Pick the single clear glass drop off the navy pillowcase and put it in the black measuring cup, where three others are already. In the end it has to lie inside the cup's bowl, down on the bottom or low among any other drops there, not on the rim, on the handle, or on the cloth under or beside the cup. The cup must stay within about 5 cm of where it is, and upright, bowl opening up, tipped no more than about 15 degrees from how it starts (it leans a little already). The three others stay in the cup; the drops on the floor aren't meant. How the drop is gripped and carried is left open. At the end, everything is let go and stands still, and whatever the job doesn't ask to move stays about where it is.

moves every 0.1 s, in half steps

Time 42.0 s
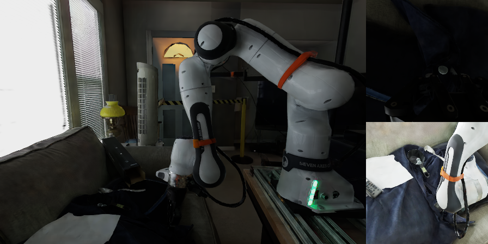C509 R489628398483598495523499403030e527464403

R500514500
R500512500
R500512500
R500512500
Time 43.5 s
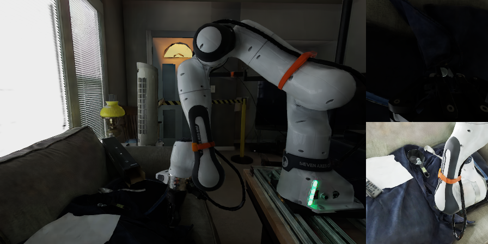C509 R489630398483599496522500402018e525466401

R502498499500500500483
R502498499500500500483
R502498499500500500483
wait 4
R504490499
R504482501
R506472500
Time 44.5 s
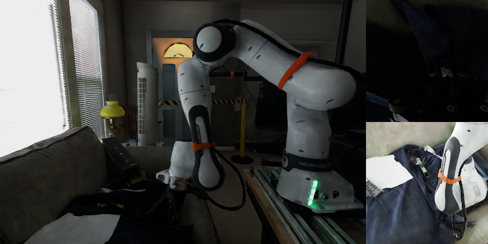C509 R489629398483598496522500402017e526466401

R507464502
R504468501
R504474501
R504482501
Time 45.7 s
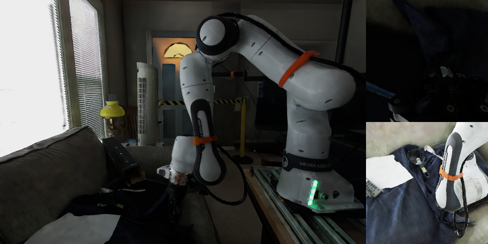C509 R490625399483598497521500402017e528461401

hold
R499502496
hold
hold
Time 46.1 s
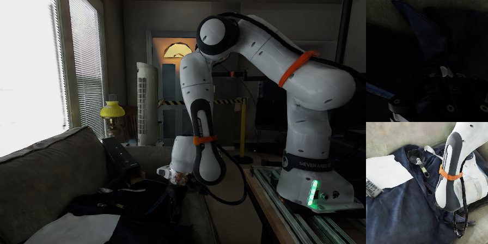C509 R490625399483599496522500402017e528461401

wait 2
R492456501
R484412504
R456378507
R435360513503500501490
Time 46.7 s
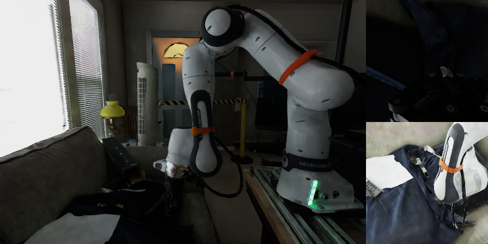C509 R485616399483598496522500403017e533454401

R420380514
R417410513505502502490
R414442510
R432472505
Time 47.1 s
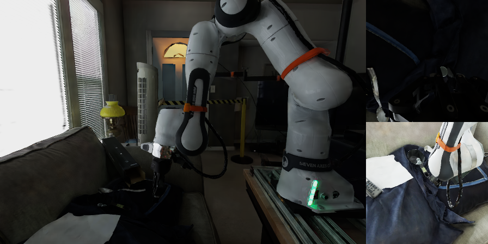C509 R473601402482598498524503403017e541443399

R425486504501506502490
R417492504501506502490
R403492507501508502490
R414498503500508500490
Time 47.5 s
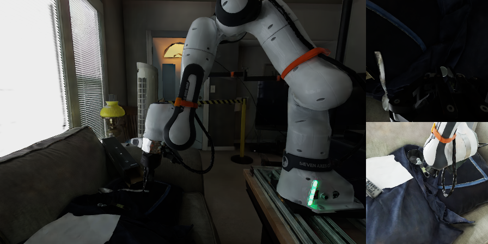C509 R464596404482598500524504403017e541443399

R409502501500508500490
R404506500501508502490
R394508500501506502490
R410512498501506502490
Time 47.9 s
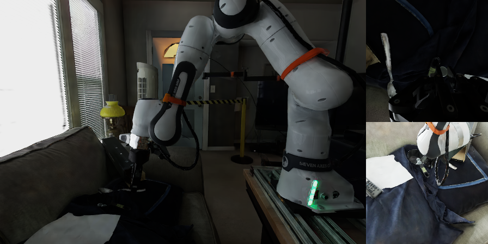C509 R452593406481598501524505403017e539445398

R406512500501508502490
R401512502501508502490
R395510504501508502490
R408512503501508502490
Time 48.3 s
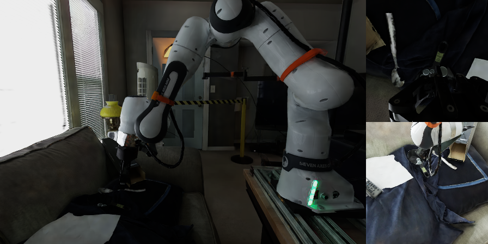C509 R441591407480598502524507403017e536448398

R413514501501508502490
R423518500500508500490
R430518500500508500490
R437518497498506501490
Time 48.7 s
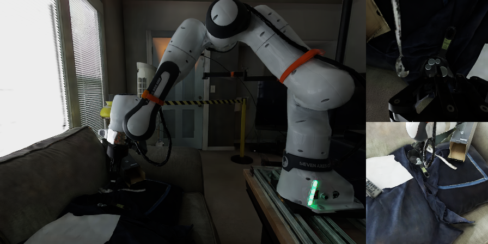C509 R432589409481598503523507403017e533452398

R444520497499506503490
R451522494499506503490
R457522492498506501490
R461522491
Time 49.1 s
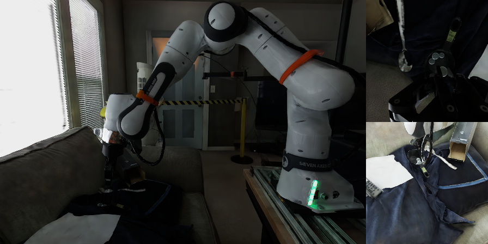C509 R428589410480598503523508403017e532454399

R462520490
R462520488
R466522489
R472524487
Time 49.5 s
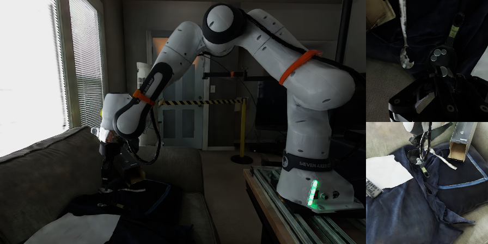C509 R425588411480598503522508403017e531456399

R478524485
R482524485
R484524485
R485522488
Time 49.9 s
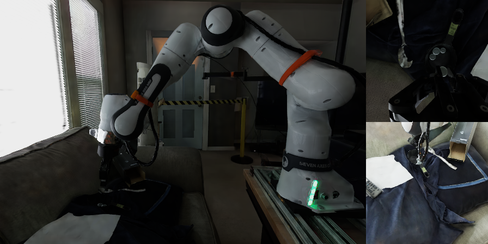C509 R424590409480598502522507403017e530457398

R489516493
R492508501
R496500506
R500496506
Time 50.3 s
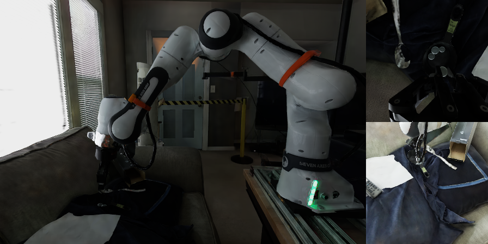C509 R422592408480598502521506402017e528459398

R501494504
R503496501
R504496499
R504496499
R504496499
R504496499
R504496499
R504496499
R493524492
R484548485
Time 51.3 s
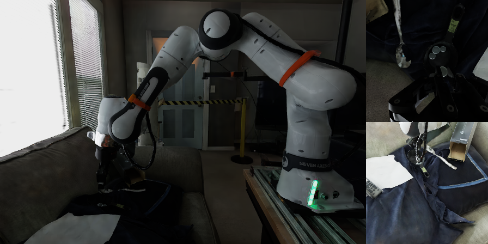C509 R422592408480598503520507402017e528460398

R476566481
R472578487
R467578497
R468570505
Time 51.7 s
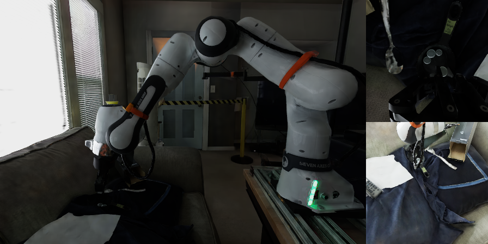C509 R421600405482598502521506402017e525465396

R469560509
R471542508
R475534507
R477530506
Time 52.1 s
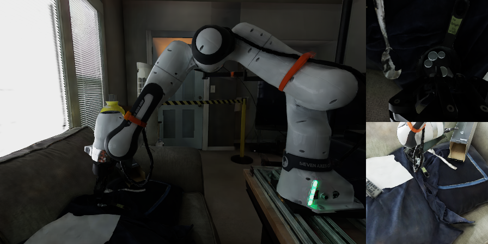C509 R420605406482598502520506402017e523470397

R479532506
R479534506
R481530505
R481530505
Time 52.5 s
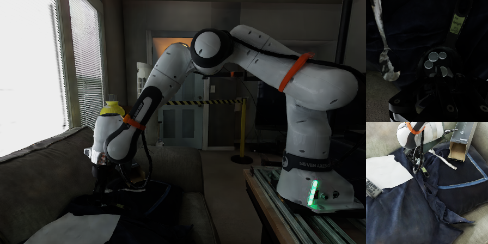C509 R419608406482598502520506402017e522472397

R481530505
R482526504504500505514
R483522506504498505512
R485518505503498503512
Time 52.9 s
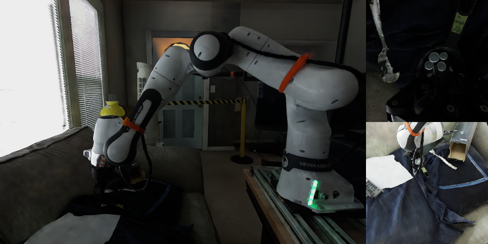C509 R419609406481598503520507402028e521474396

R487516505
R487514505
R487514505
R489514504
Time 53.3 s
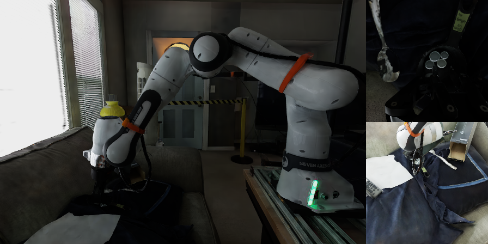C509 R418610406481598503520507402029e521474396

R492512503
R494506502
hold
hold
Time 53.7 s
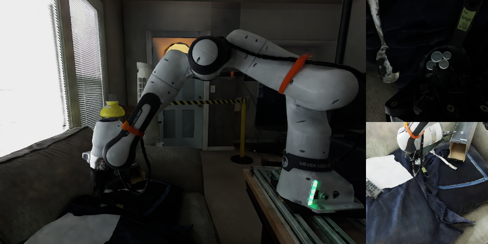C509 R417611407480598503521508403029e520477396

R500496500
R502496499
R504498499
R504498499
R504498499
R504498499
R504498499
R504498499
R504498499
R504498499
R504498499
R504498499
R504498499
R510470499
R516442496
R524398496
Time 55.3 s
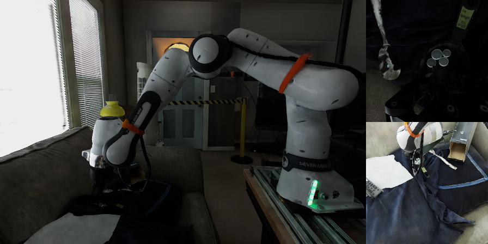C509 R416608407479598504521508403029e521474396

R534362494
R544342493499500498540
R555336493499502496540
R555382493495502493540
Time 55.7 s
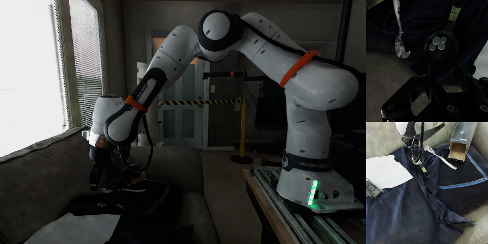C509 R418588407477597505520510403046e527460395

R547432494495500493540
R538474493495500493538
R526500495495500493529
R517506494496500495520
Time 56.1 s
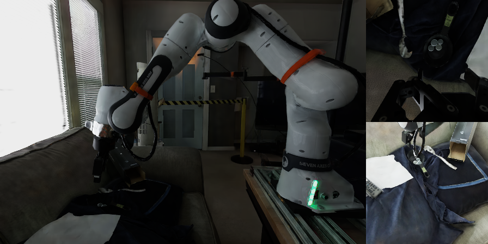C509 R422582406478597505520510403082e532453395

R511502496494500496511
R505498496
R502496499
R500494500
